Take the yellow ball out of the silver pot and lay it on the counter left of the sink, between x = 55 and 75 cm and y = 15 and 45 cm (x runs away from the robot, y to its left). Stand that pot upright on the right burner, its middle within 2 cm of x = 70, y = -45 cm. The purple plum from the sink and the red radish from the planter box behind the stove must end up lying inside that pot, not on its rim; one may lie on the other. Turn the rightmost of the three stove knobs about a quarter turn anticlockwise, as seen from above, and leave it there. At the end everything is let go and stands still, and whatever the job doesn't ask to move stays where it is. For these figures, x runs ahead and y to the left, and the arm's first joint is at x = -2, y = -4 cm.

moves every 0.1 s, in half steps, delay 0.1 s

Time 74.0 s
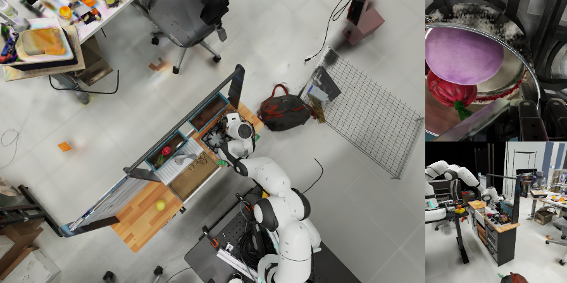C580 R519858338478593528442510419007e566737227

hold
R502500499498500499524
R502500499498500499524
R502500499498500499523
R500500500500502500514
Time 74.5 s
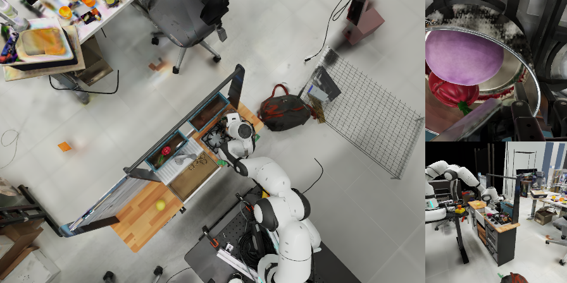C580 R519859337478594527442510419027e566737227

R500500500500500500505
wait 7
R509464488
R518428478
R535412468498516501500
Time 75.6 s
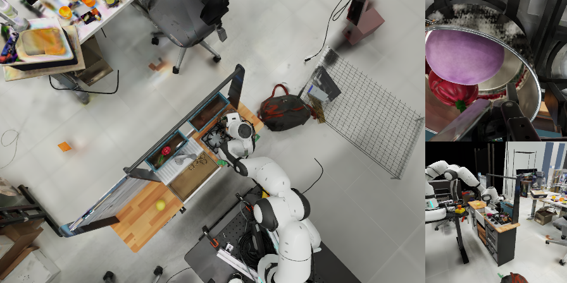C580 R519858338478594527442510419032e566736227

R553406454493530502500
R565432449489544503500
R567460447487554503500
R563482448487558503500
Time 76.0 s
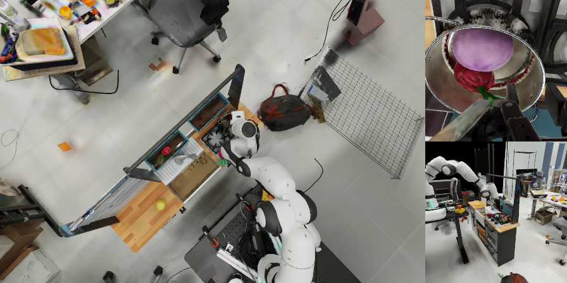C580 R525847337480594528432507427032e567725226

R556496452487560503500
R548498457489560503500
R547496461489560503500
R549496463489562503490
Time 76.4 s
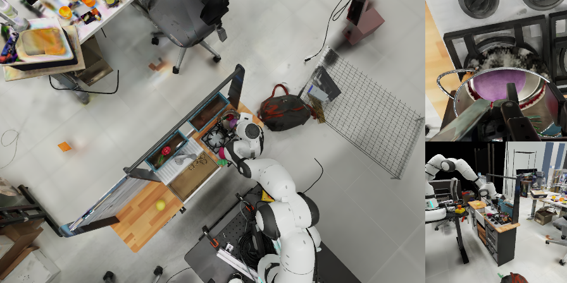C580 R534847333487596526414502449032e565720224

R549494463489562503490
R551496462489562503493
R550498459487560503500
R550500457484560504500
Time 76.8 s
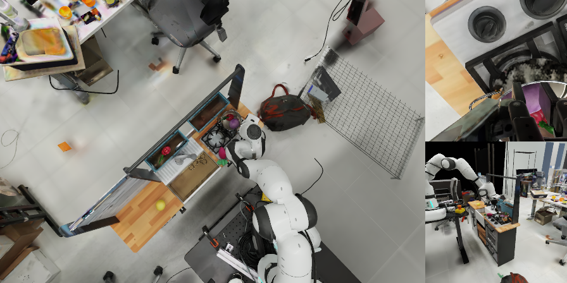C580 R541847332492596526403499476021e562718223

R551500455484560504500
R552508460484560504500
R551518462484560504500
R535546476487546503500
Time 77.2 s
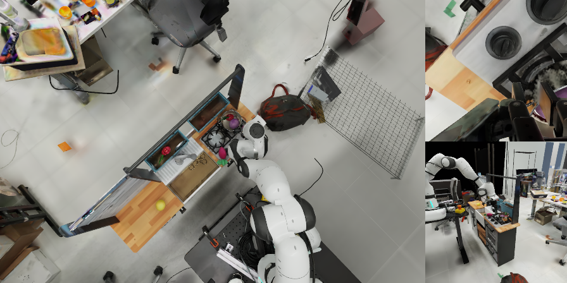C580 R548847330497598522400496504021e560717222

R518566488491532502500
R505570497494520500500
R501576504496514499500
R500572508498510499500
